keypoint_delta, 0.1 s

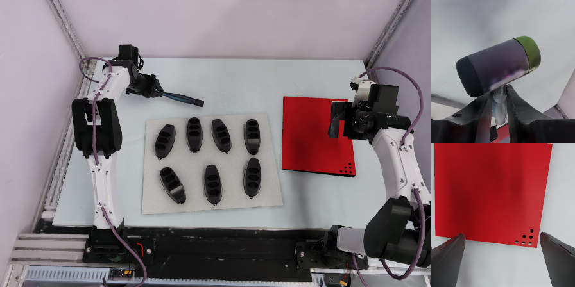R 383 777 480, 0 78 62, 100 1 -2, 87. L -211 888 714, 20 89 41, 26 -45 85, 15. Camera 945, 0 87 49, 100 0 0

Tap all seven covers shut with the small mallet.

R500500500505500500496500500 L500516504496505488504492514
